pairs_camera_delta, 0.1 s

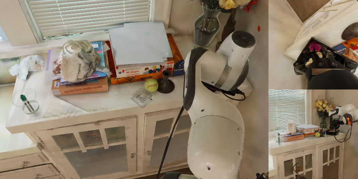R 333 -42 918, 5 30 95, -93 -34 15, 40. Camera 757, 0 -63 -78

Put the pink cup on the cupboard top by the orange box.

position x=-4 y=-5 z=-3 rotation rx=+0.7 ry=+1.2 rz=+5.5 grip=-16
